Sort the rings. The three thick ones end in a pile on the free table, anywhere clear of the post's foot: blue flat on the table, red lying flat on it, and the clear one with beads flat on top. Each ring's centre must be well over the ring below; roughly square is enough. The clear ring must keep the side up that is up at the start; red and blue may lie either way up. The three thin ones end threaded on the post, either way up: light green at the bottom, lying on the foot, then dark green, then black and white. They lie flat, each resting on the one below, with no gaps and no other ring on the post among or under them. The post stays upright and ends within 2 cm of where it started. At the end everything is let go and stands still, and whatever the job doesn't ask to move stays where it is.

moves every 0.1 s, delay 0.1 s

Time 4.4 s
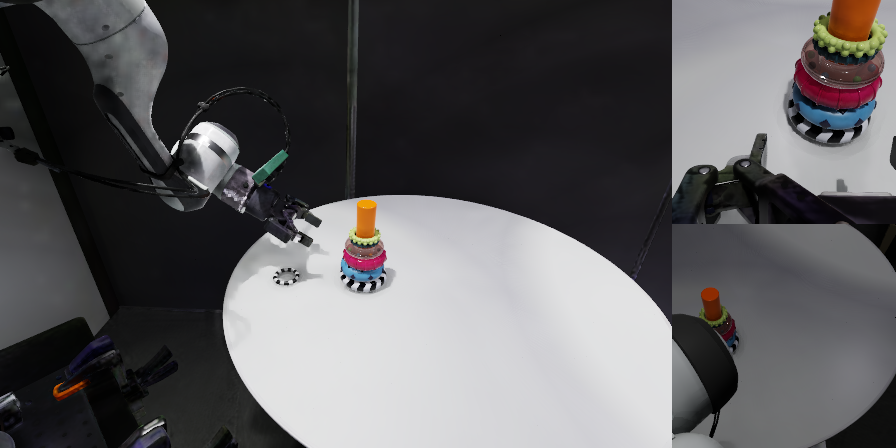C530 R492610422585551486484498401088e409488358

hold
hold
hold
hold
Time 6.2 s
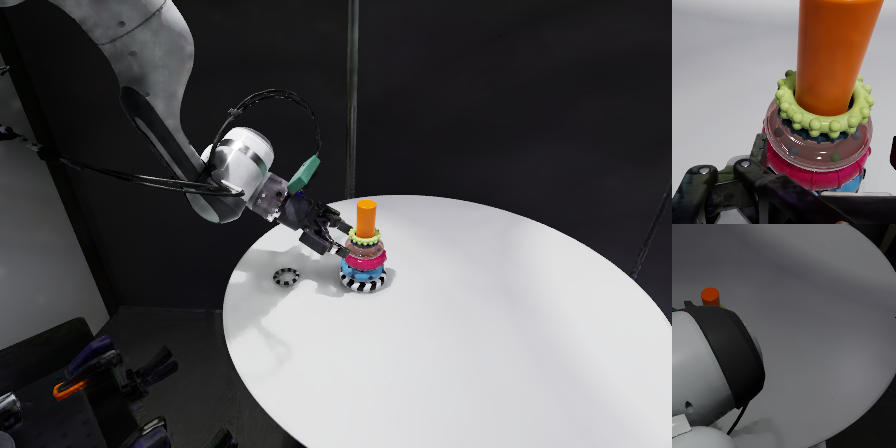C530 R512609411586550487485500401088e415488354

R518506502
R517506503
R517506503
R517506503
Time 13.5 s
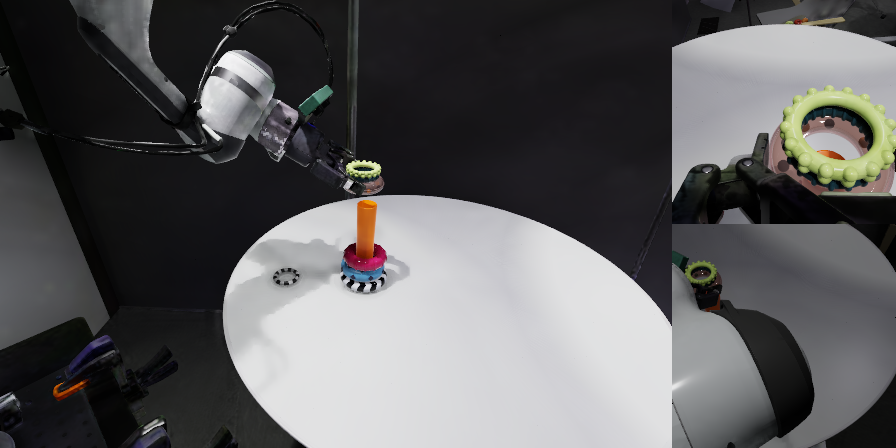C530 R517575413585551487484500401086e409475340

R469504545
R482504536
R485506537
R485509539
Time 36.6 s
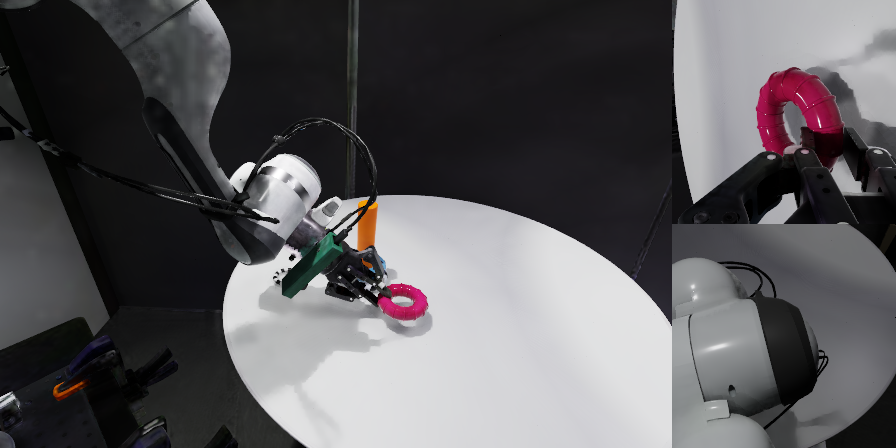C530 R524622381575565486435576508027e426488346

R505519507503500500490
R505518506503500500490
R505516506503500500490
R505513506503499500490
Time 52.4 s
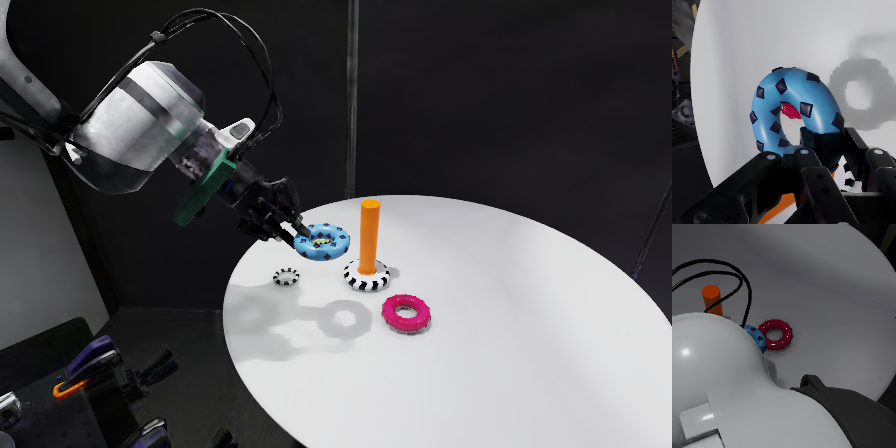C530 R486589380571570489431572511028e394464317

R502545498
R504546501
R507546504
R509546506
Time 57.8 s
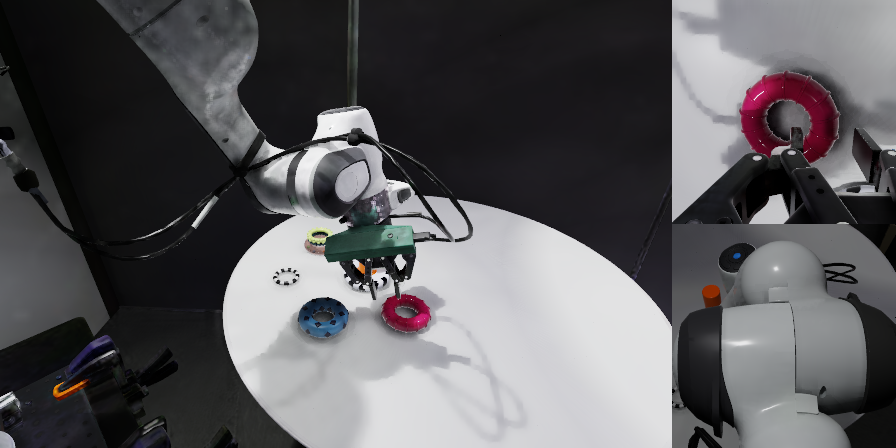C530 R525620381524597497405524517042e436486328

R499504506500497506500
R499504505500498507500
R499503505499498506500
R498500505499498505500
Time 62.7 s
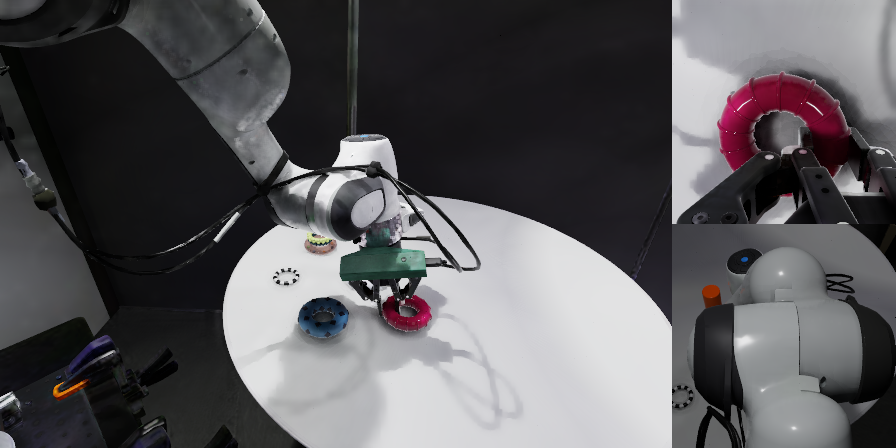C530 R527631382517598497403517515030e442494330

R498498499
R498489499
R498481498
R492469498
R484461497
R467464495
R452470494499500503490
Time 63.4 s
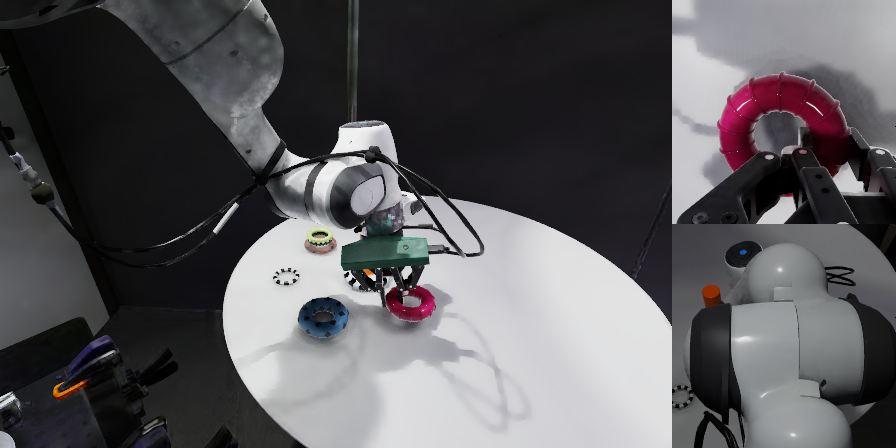C530 R528624383520598498403520515030e440491329

R453481493499500504490
R448489492500501504490
R446493492500501503490
R442495494
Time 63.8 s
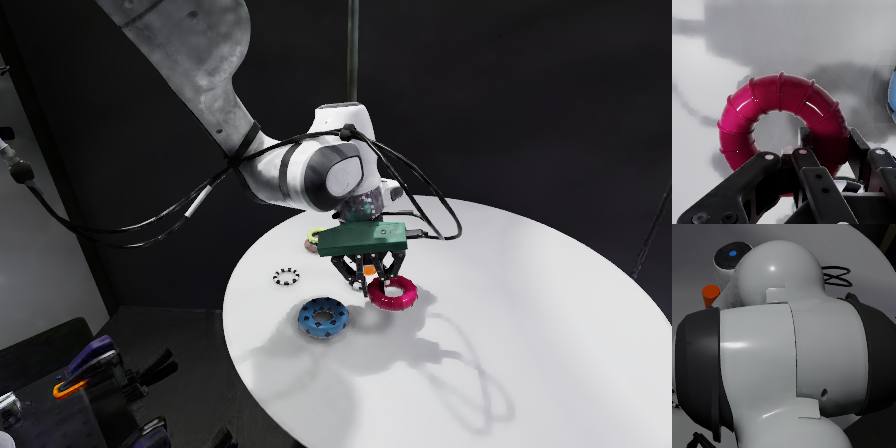C530 R518619382519598497403519515030e433484327

R440495495
R441494495
R446493494
R459493494
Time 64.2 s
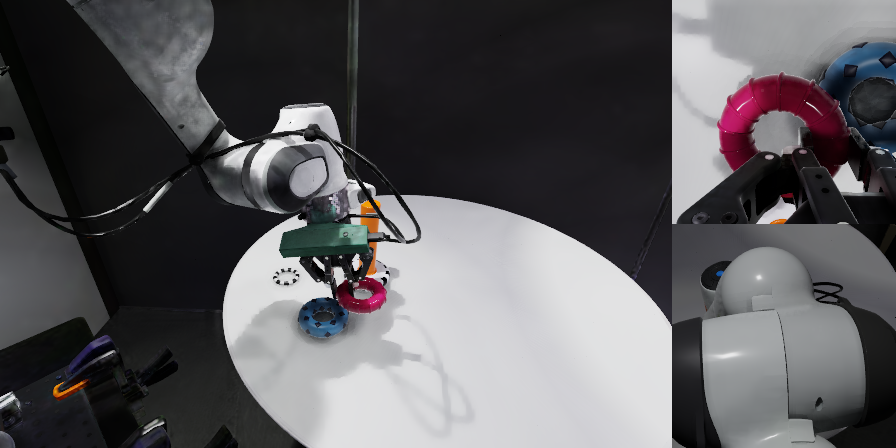C530 R503619381517599497403517515030e426478326

R466495494
R472497494
R475500495
R478500496
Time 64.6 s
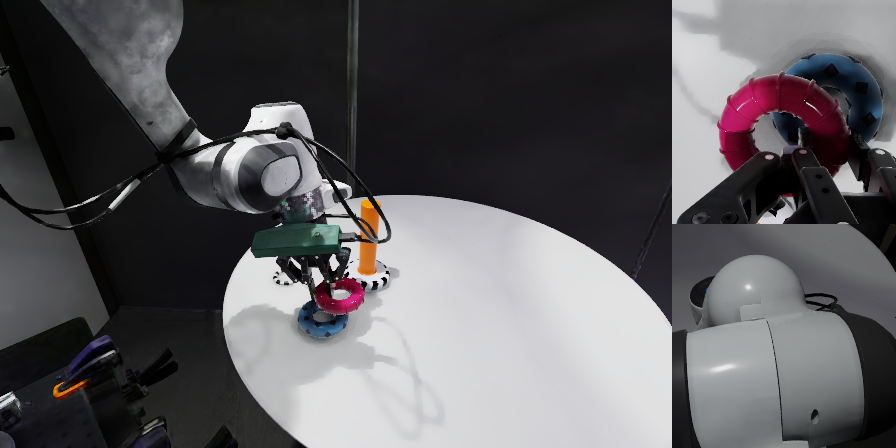C530 R493619380517599497403517516030e421475326

R482500496
R487501496
R489502496
R491503497
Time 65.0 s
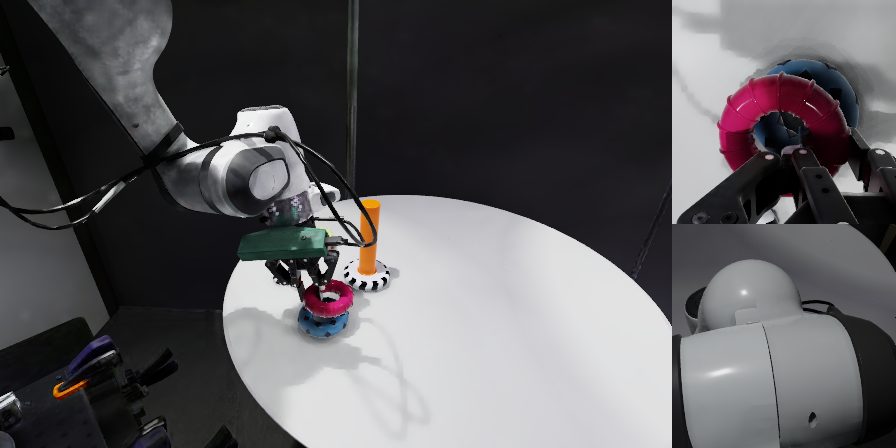C530 R489620380516599497403517516030e420474326

R491504497
R492505498
R493503499
R495502499
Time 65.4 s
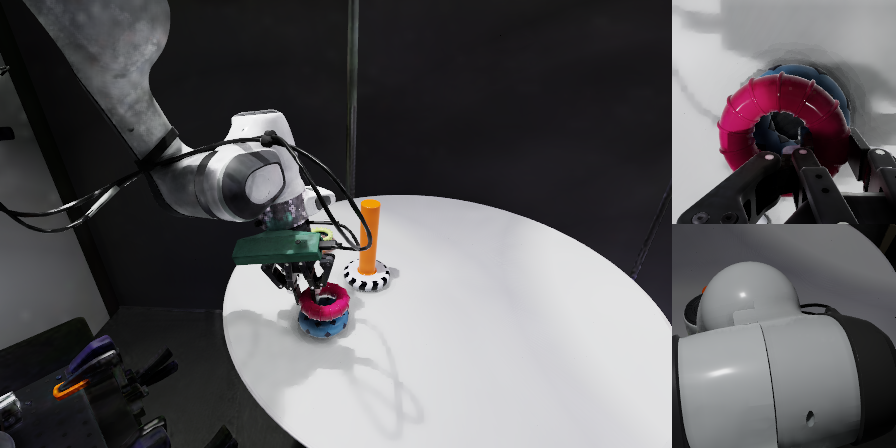C530 R487621379517599497403517516030e420474326

R497501499
R498500499
R498500499
R498500499
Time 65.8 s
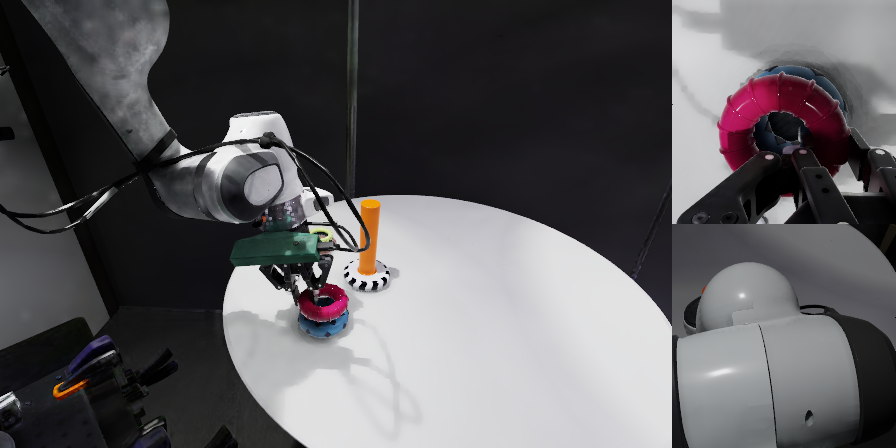C530 R487622379517599497403517516030e420474326

hold
hold
hold
hold
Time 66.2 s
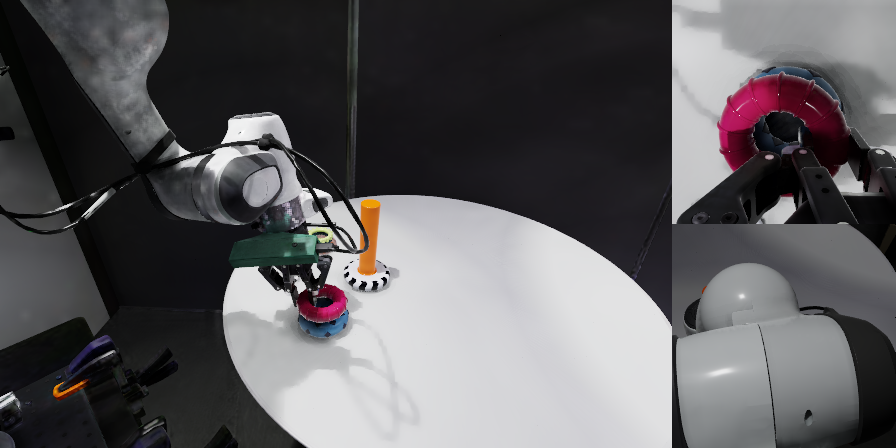C530 R486622379517599497403517515030e420474326

hold
R500501499
R501503498
R501503498
R501503499
R500503500
R500502501
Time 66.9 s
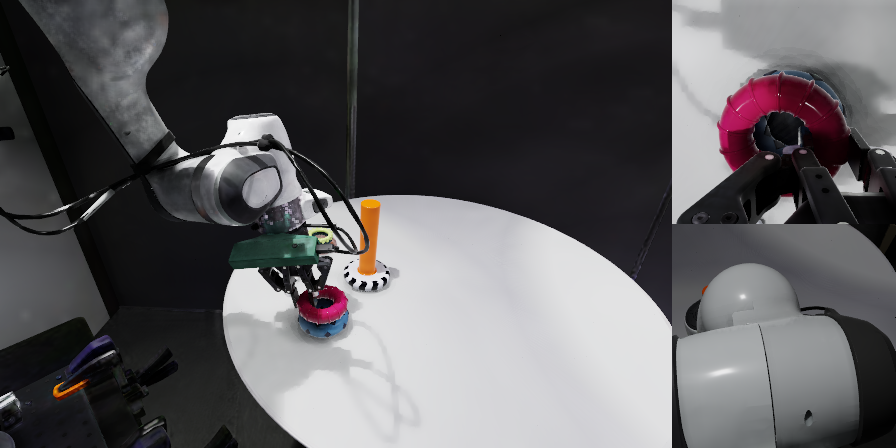C530 R486622378517598497403517515030e419474326

R500502501500500500514
R500502501500500500513
R500502501500500500513
R500502501500500500505
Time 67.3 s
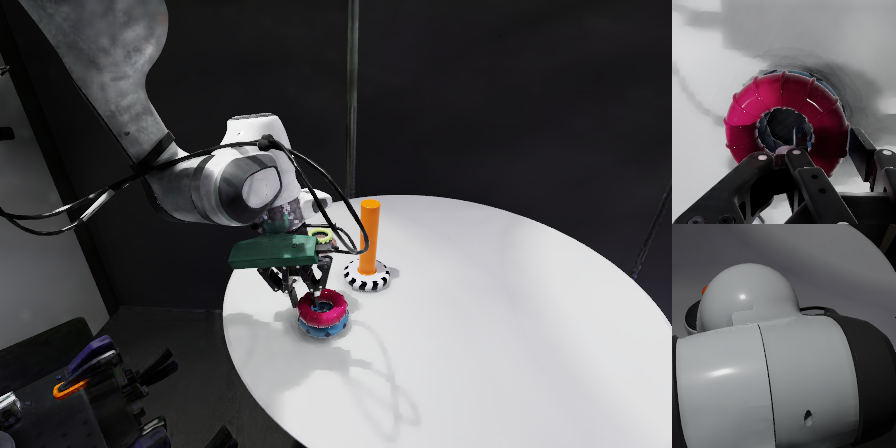C530 R486622378517598497403518515040e419474326

R500502500
R501502500
R501502500
R500502501
R500502501
R500502501
R500502501
R499492501
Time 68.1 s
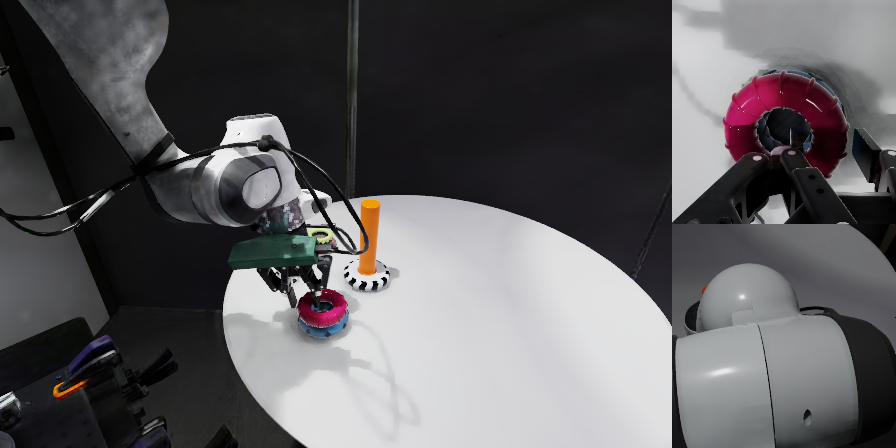C530 R486622378517598497403518515042e419474326

R498482502
R496475505499499500500
R494469508
R491468516494494499500
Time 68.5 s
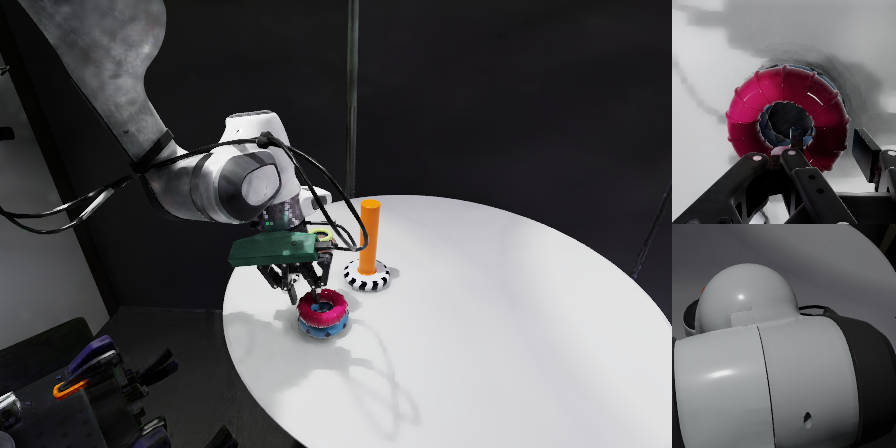C530 R486620380518598498403518516042e418473326

R490468523491490498500
R489469533488486496500
R491470539486484495500
R493473537487486495500
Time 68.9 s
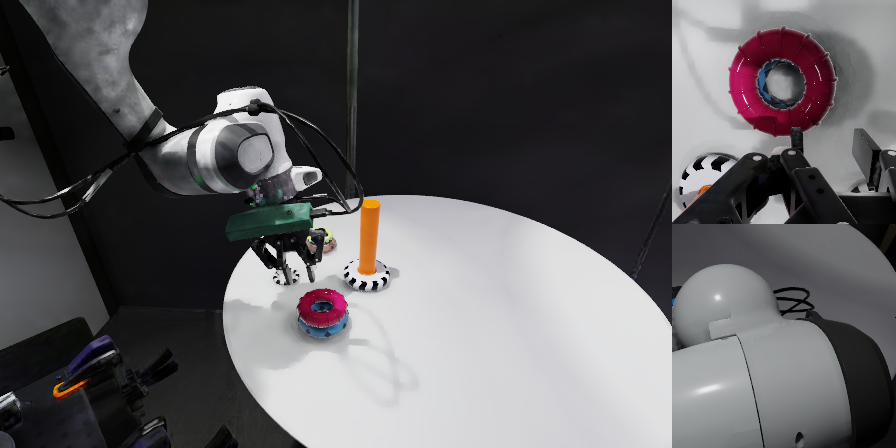C530 R483613387522597494403522505042e414472327

R495474537487486495500
R496475537486486494500
R497478535487487495500
R496479539487487495500
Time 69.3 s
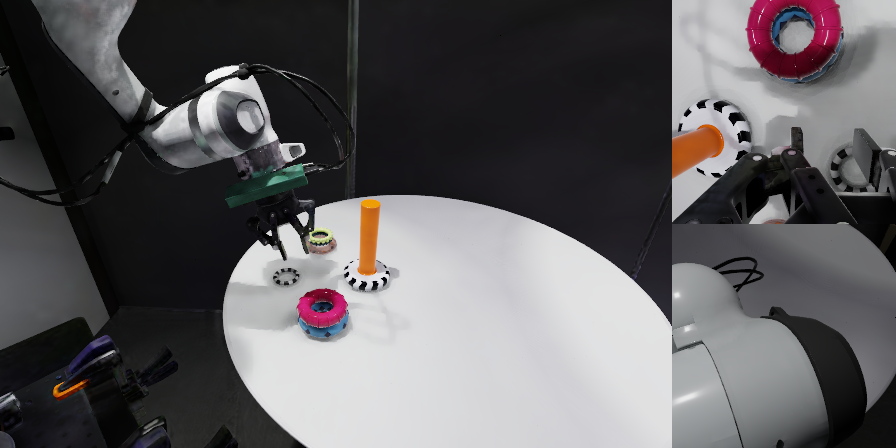C530 R481606399529595487405528487042e411472331

R496481541486487495500
R498482539487487495500
R497482541486486495500
R498481542486486495500
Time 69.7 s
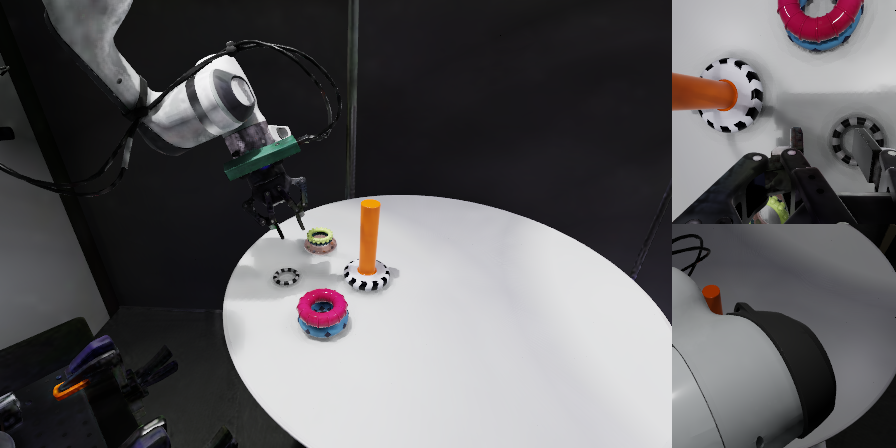C530 R478601410538591481410532471042e409473336

R498482540486486496500
R497481542486486496500
R497480543485485496500
R497481540485486496500
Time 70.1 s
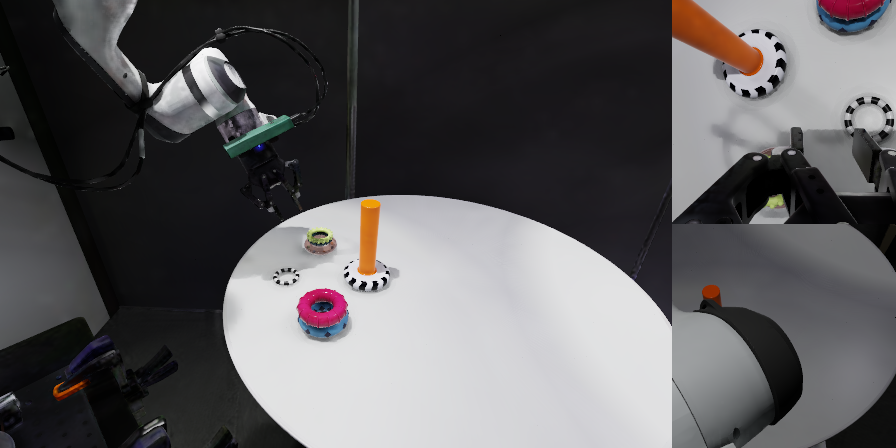C530 R476595422547585478417534456042e409476342

R497482543484485496500
R496484545483483495500
R498488536486486497500
R497497534485485496500
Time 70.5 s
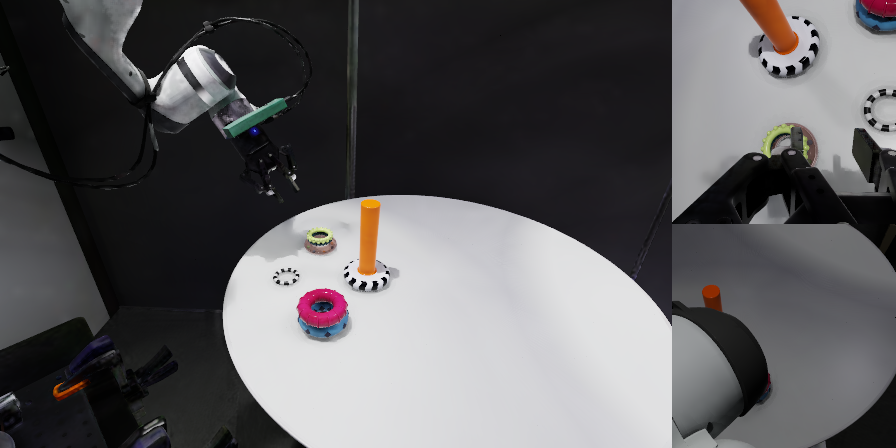C530 R474591435556579475428533439042e409481349

R498503531483484495500
R499516527481482494540
R499527525480481494540
R500537516481482494540
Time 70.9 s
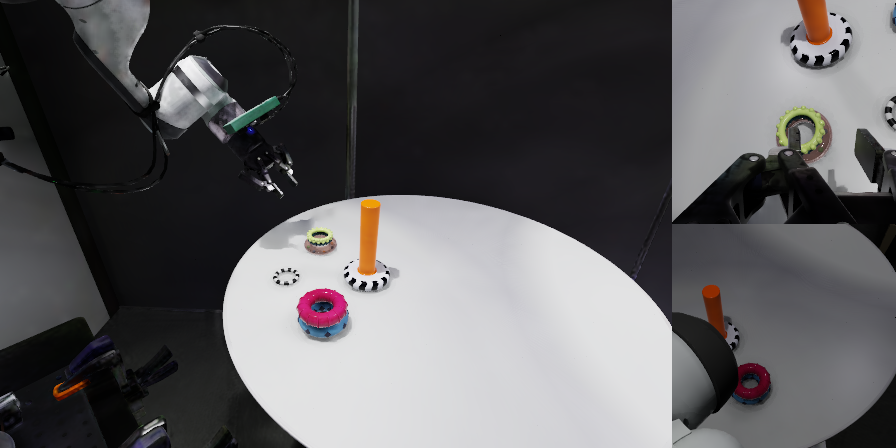C530 R473593444566571476442528423050e409487357

R503542509482483494533
R505537504484486495524
R507537502485486495514
R507537503486486495505
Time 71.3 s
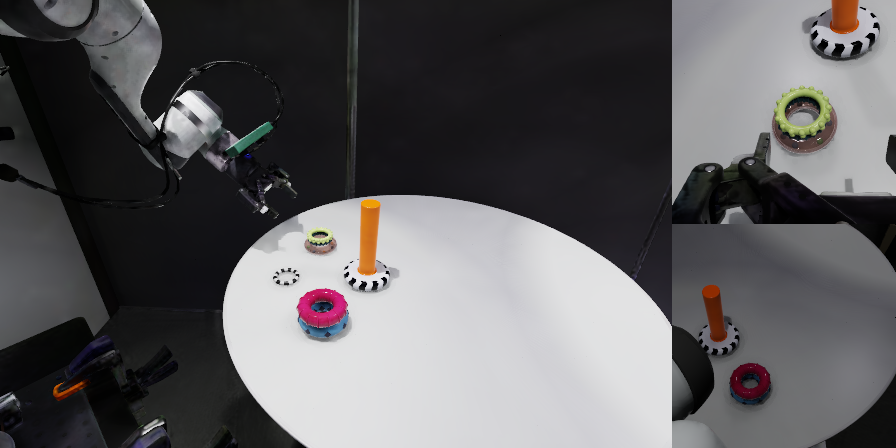C530 R472606446575563478458519411086e409495364

R507535503487487495500
R508533503488488496500
R509527503489489497500
R510521504491491498500
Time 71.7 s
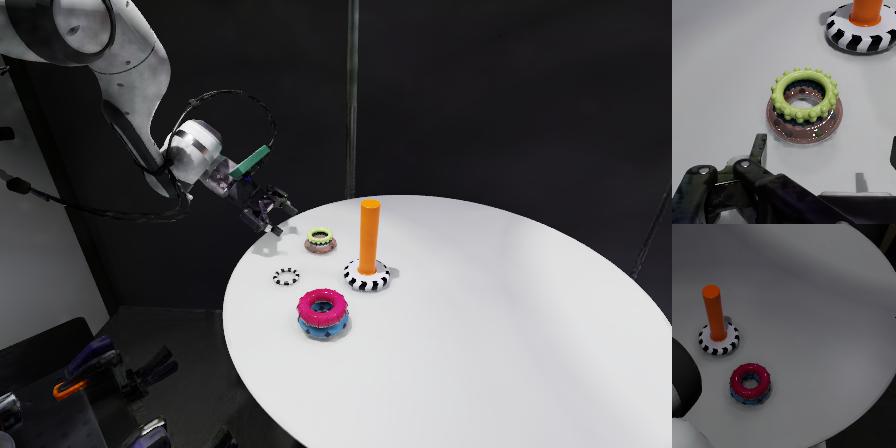C530 R473618446581556482471511405088e409501369

R510515504492493498500
R509511504493494498500
R507507505495496499500
R506505505496496499500
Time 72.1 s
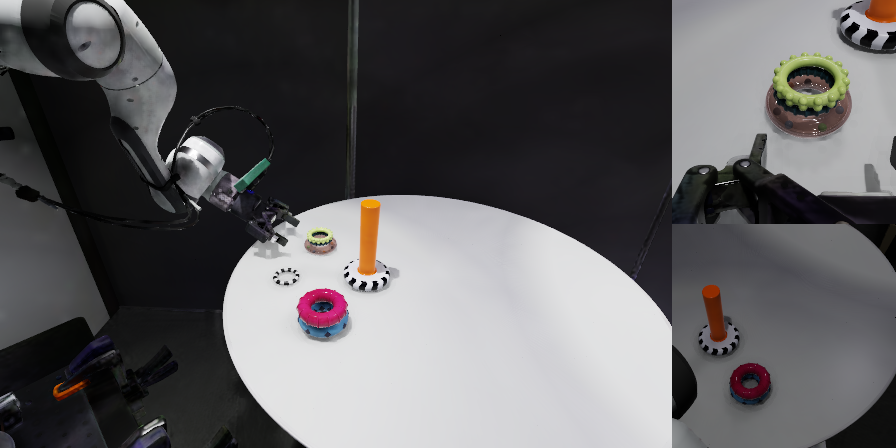C530 R476624445584552485479505402088e409505371

R506504504496497500500
R506504503496497500500
R507505503495497499500
R507506503495497499500
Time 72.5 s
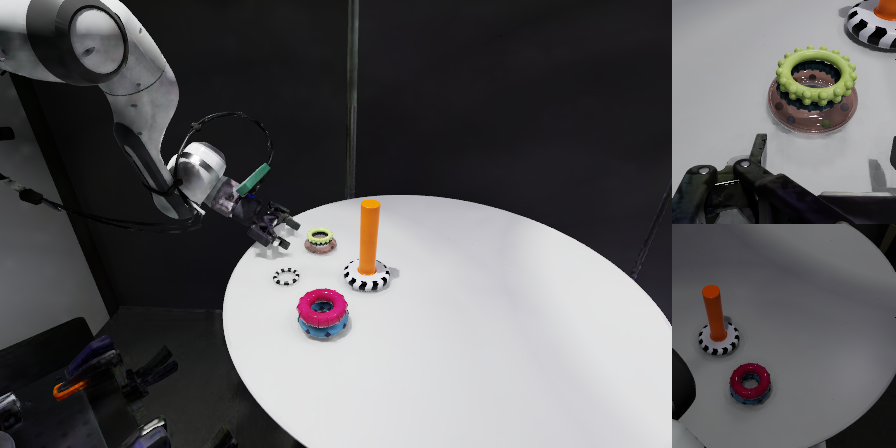C530 R476627446585551486482503402088e409507372

R505504503496497500500
R504501504497498500500
R503498504
R503496504
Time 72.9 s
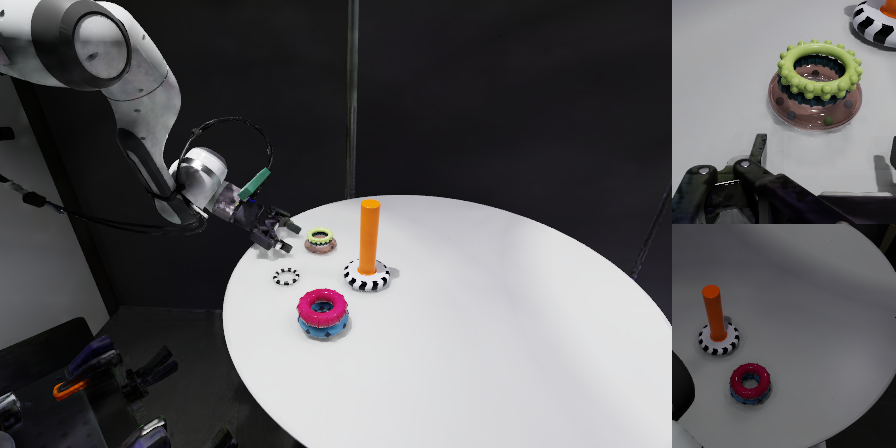C530 R477629445586550487484502401088e410509373

R503496504
R503496503
R503497502
R502498501
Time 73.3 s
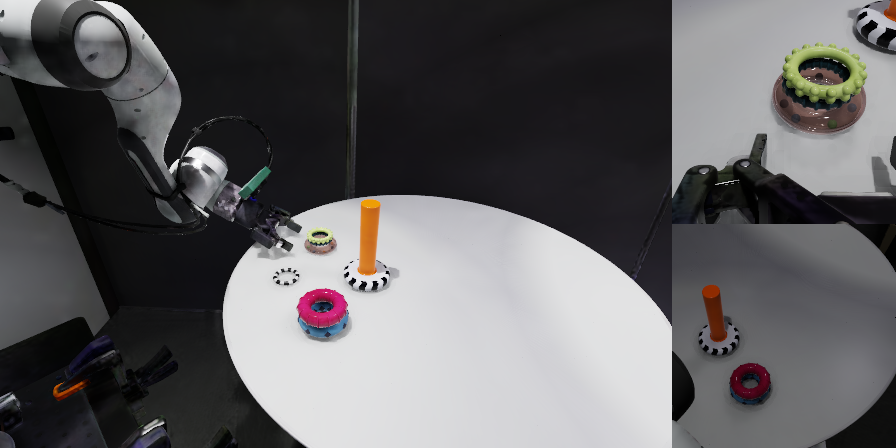C530 R478628446586550488485501401088e410509373

hold
R499501498
R499502497
R499502497
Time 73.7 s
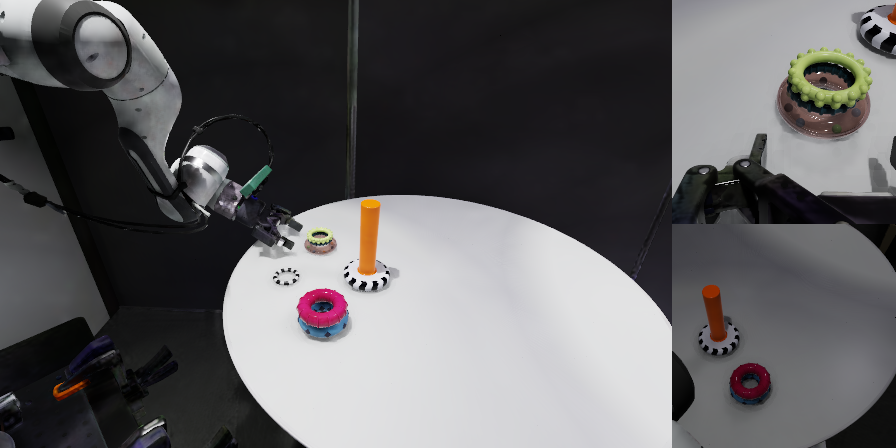C530 R478628447586550488486500401088e410509373

R499501498
hold
hold
hold
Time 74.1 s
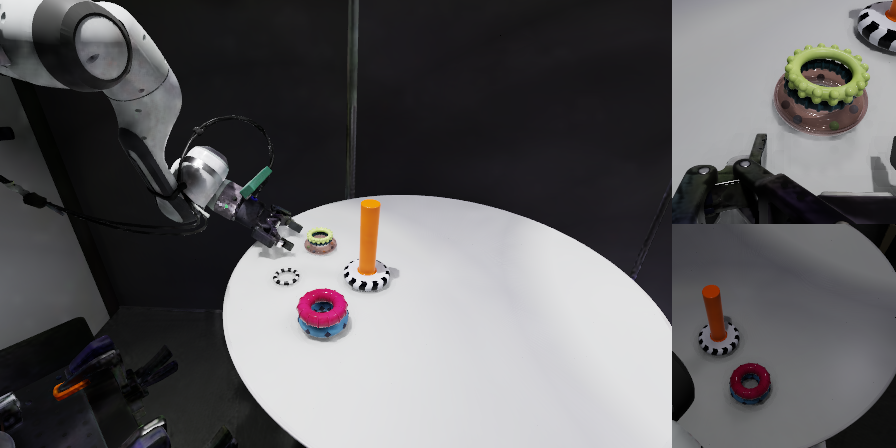C530 R478628447586550487485500401088e410509373

R507501498
R514504496
R522506495
R527508495
R528509496
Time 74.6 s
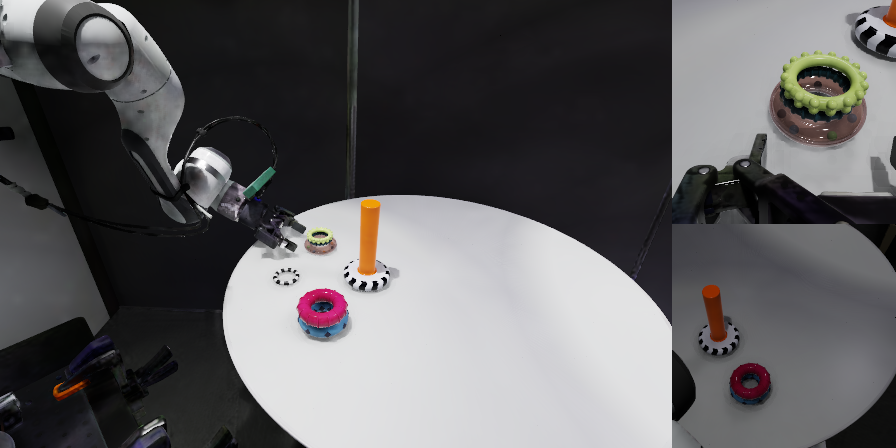C530 R481628445586549486484499401088e410510373

R527508499
R519506501
R517504503
R514503504501497501500
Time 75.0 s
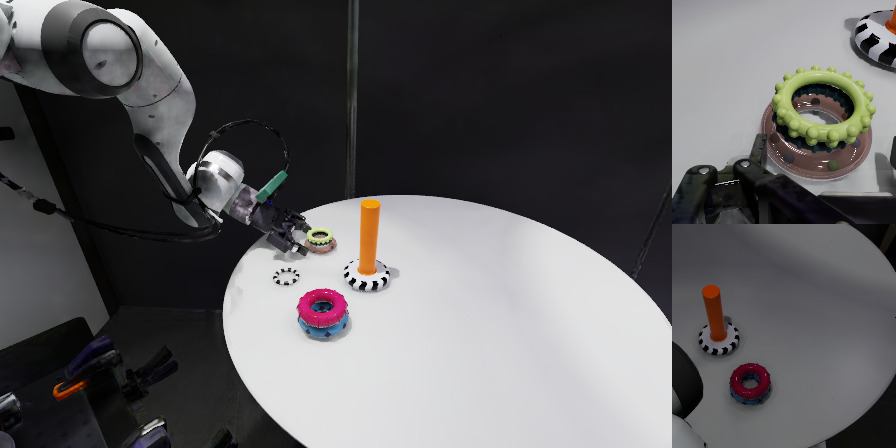C530 R488630443585550484482499402088e413511373

R514502504501497500500
R512502503501497500500
R512503503501497500500
R512503503501497501500
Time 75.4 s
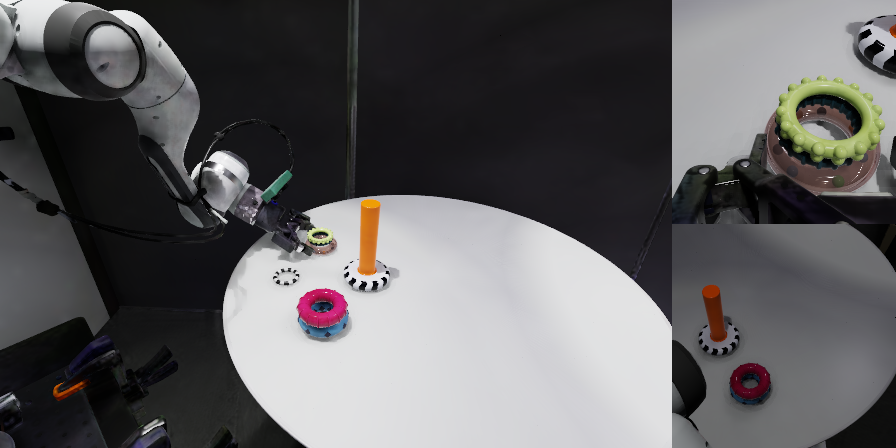C530 R491630443585549484482499402088e414512373

R513503503501497501500
R513503502501497501500
R511502503501497500500
R508503503501497500500
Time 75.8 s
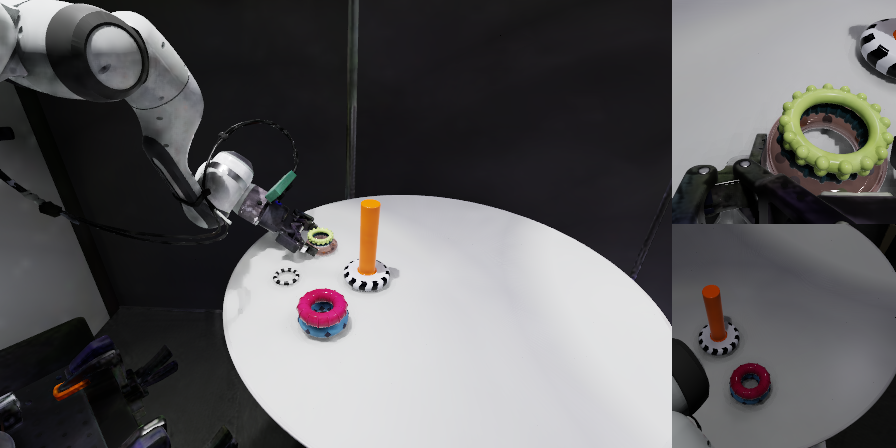C530 R494630443585550484482499402088e415512372

R505503504501497500500
R503503504501497500500
R503502504501497500500
R503502504501497500500
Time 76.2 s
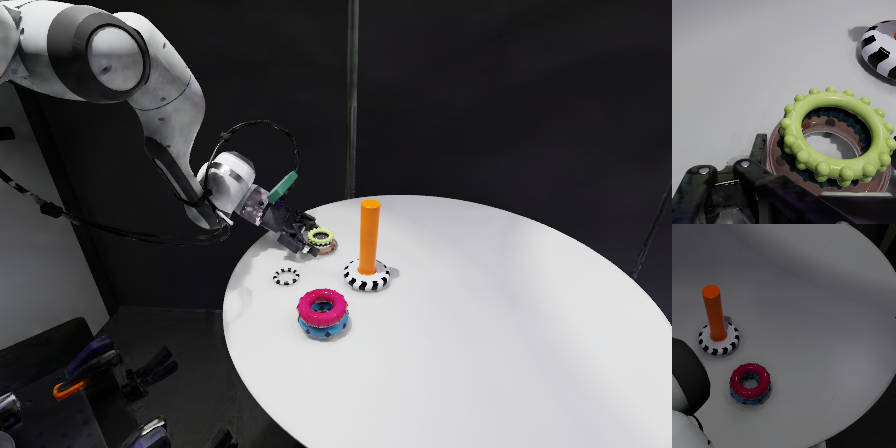C530 R494630443585549484482499402088e415513372

R503502503
R502502502
hold
hold
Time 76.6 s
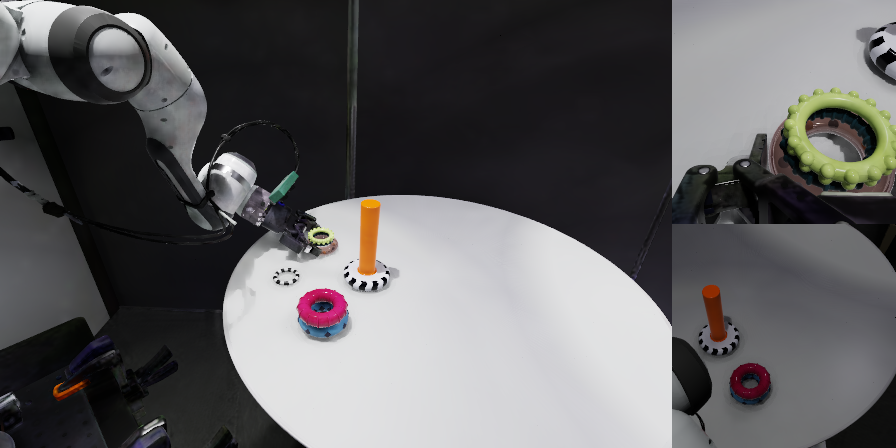C530 R495630443586550486485499401088e416513372

hold
hold
hold
R499500500501500500460
R499500500501500500460
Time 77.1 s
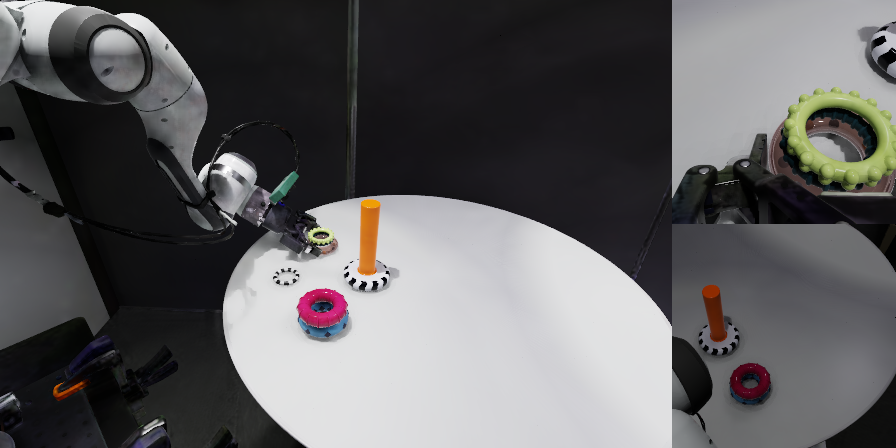C530 R495631444586550486485499401087e416513372

R500500499501500500460
R500500499501501500460
R500500499500500501460
hold
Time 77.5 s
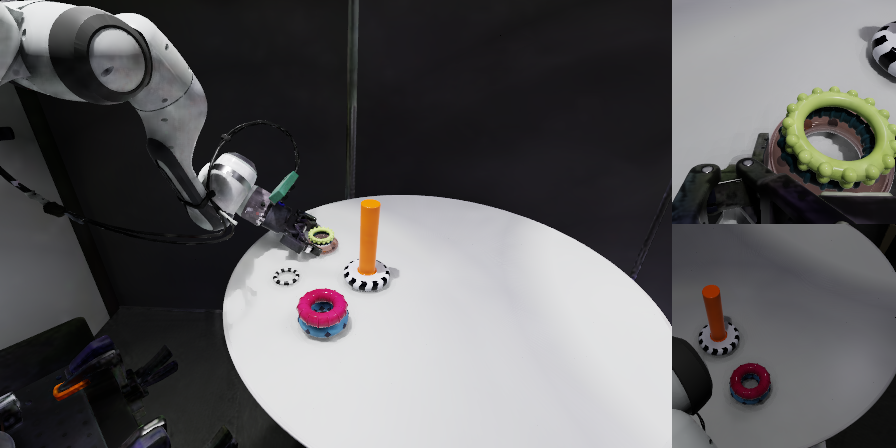C530 R495631444586550487485500401086e416513372

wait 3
R499492498
R499484498
R499468498
R499452496
R498446486
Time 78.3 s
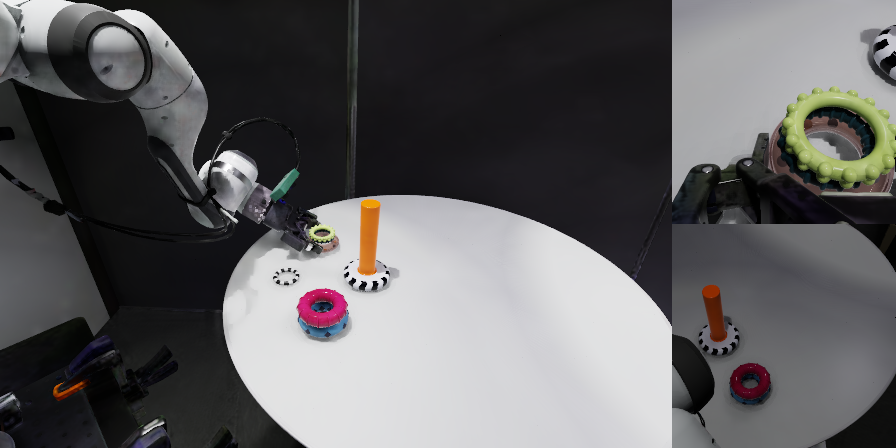C530 R496628445586550487485501401086e416511371

R496445475
R495459458
R493472447498501501490
R493483446
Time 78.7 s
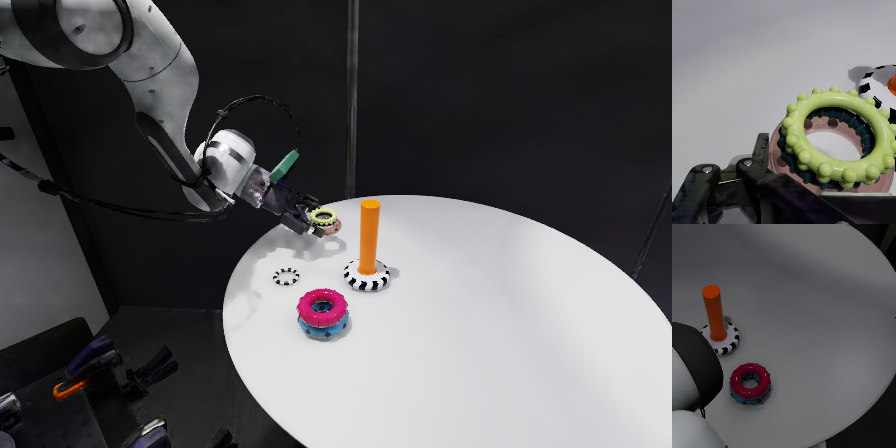C530 R497615441586550488485502401086e415502366

R495488444
R496489444
R497489443
R498488442
